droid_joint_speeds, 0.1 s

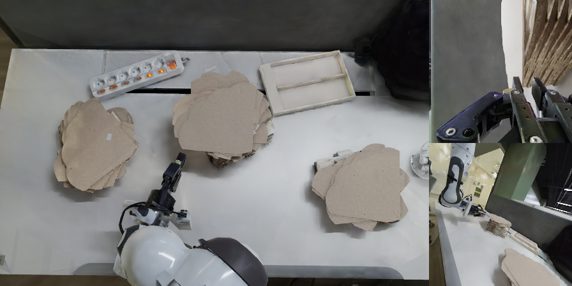R joints 40 41 9 -124 -110 96 73, 544 261 133, 92 -38 -10, -9 3 -100, 19. Camera 255 167 1193, 30 0 -95, 0 -100 0

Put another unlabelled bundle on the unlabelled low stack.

[-0.11, -0.04, -0.09, 0.05, -0.13, 0.21, -0.06, 0.78]
